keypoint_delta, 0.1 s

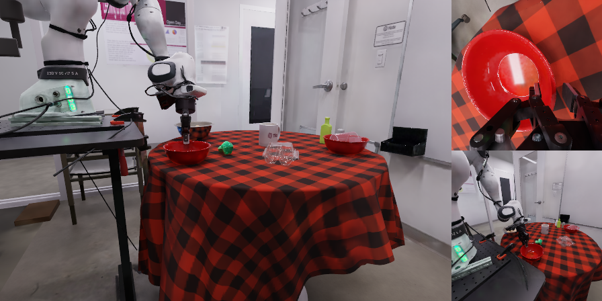R -147 195 909, 5 92 -38, -13 38 92, 36. Camera 248, 0 24 97, 100 0 0

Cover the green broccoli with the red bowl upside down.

R504508499497514536506486470
